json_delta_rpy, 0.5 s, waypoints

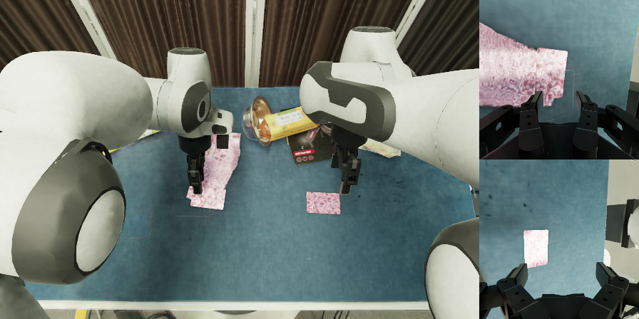R 411 -202 143, -50 -3 -86, -86 -5 50, 85. L 409 126 67, -50 -2 -86, -86 -5 51, 42. Camera 121 0 901, 39 3 -92, 6 -100 -1

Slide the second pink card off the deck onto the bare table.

{"right": {"position": {"x": 0.0, "y": 0.1, "z": -0.1}, "rotation": {"roll": 0.0, "pitch": 0.1, "yaw": 0.0}}, "left": {"position": {"x": -26.4, "y": -35.1, "z": -30.6}, "grip": 0.50}}
